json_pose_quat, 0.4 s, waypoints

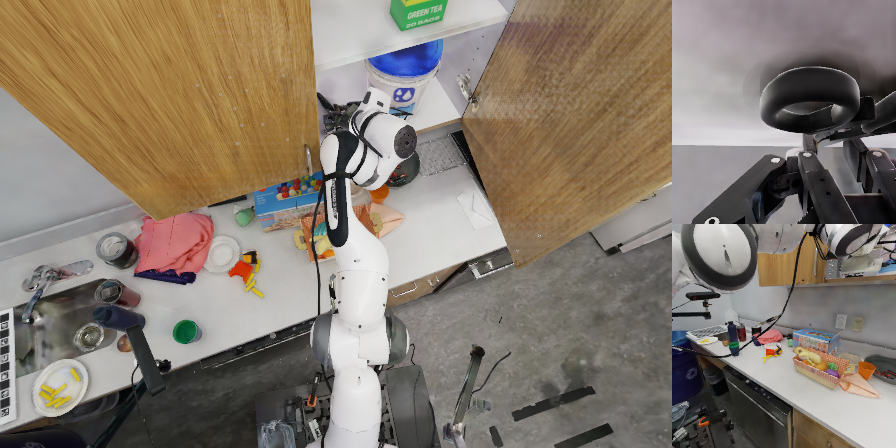R 902 -108 533, 78 34 -53, -40 92 0, 28. Camera 202 4 1356, 39 -7 -92, -17 -99 0
{"arm": {"position": [0.902, -0.108, 0.533], "rotation": [0.476, -0.180, 0.855, 0.100], "gripper": 0.028}}

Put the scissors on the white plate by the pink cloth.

{"arm": {"position": [0.876, -0.119, 0.530], "rotation": [0.474, -0.176, 0.857, 0.102], "gripper": 0.042}}
